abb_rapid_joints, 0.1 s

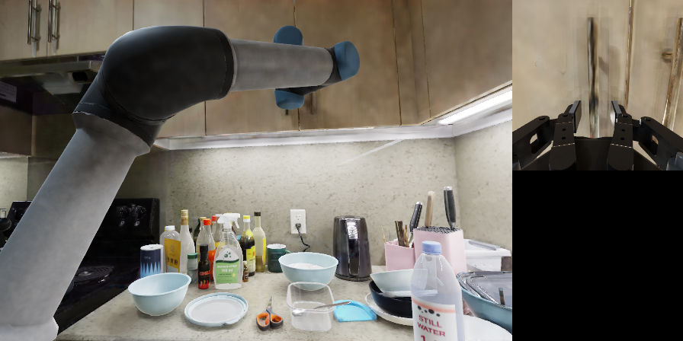R joints -198 -66 49 -163 -46 0, 787 66 741, 90 44 0, 44 -90 0, 36. Camera -27 -308 371, 84 53 7, 54 -84 -3
MoveAbsJ [-197.8,-65.9,49.2,-163.5,-45.9,0.0], vmax, fine, tool0;
g_MoveTo 35.8;

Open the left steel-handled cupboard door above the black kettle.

MoveAbsJ [-197.7,-65.6,49.0,-163.4,-46.0,0.0], vmax, fine, tool0;
g_MoveTo 36.0;
